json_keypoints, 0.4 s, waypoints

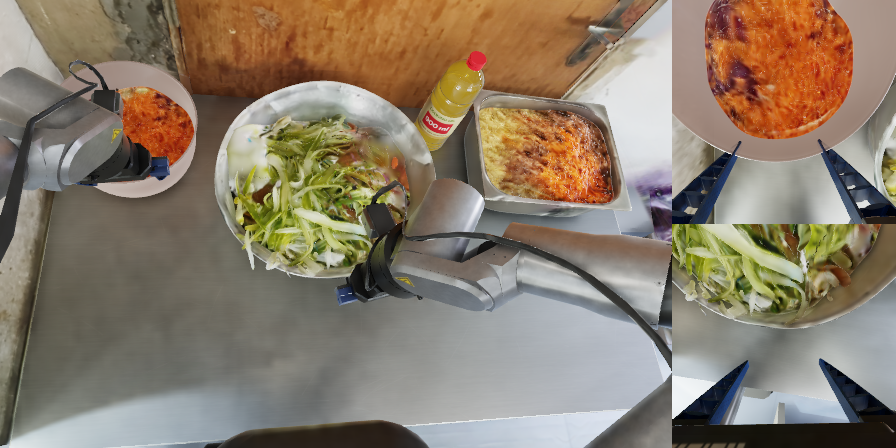R 319 -188 162, 3 0 -100, 23 -97 0, 101. L 535 233 121, 23 3 -97, 12 -99 0, 101. Camera 167 7 876, 35 -17 -92, -6 -98 16
{"right": {"points": [314.9, -188.5, 281.7, 305.1, -129.2, 161.5, 332.9, -247.0, 162.1]}, "left": {"points": [507.6, 228.9, 237.3, 542.7, 172.6, 120.4, 527.8, 292.7, 120.8]}}

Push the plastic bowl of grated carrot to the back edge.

{"right": {"points": [315.0, -188.4, 281.8, 305.3, -129.4, 161.5, 332.9, -246.8, 162.2]}, "left": {"points": [510.5, 229.2, 238.7, 546.4, 172.6, 122.2, 531.4, 292.7, 122.1]}}
